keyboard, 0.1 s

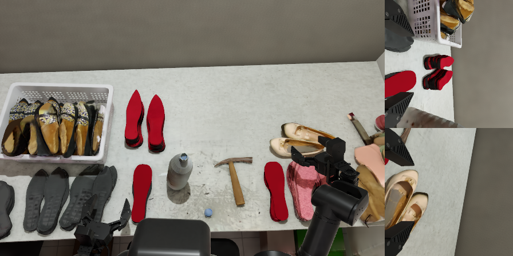R 423 1029 399, -27 60 75, 94 -2 35, 108. L -287 1048 204, 14 29 95, 99 -1 -15, 108. Camera 1188, 0 91 41, 100 0 0

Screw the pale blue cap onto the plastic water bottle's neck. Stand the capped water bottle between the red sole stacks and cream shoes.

R> a11 f2 s7 q3 l2 x40 L> d6 r1 w2 e1
